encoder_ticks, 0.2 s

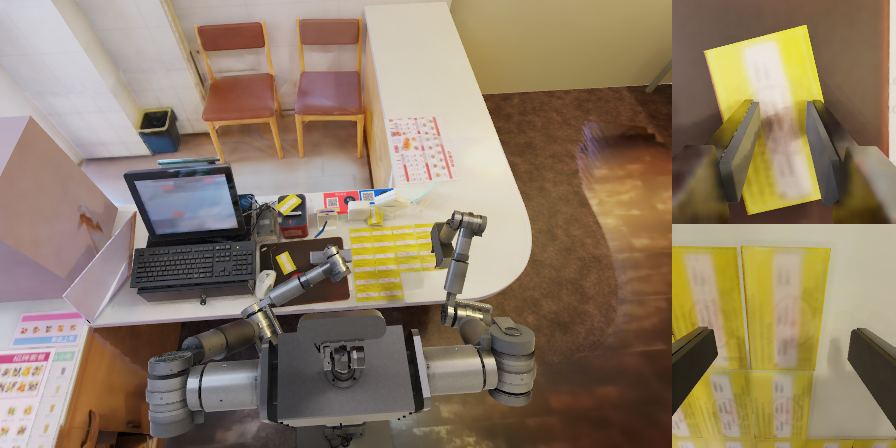R joints 133 -85 -76 -84 -7 127 72, 472 -398 54, 0 1 -100, -100 0 0, 63. L joints -117 -112 154 -74 3 96 -65, 513 9 19, 35 0 -94, 0 -100 0, 23. Camera -139 8 1390, 51 -2 -86, -6 -100 -2
3557,1076,1179,1089,1972,3488,2872,63,716,774,3796,1211,2088,3142,1305,23

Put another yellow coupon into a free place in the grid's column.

3549,1075,1175,1083,1970,3484,2874,62,710,753,3799,1234,2087,3140,1299,22
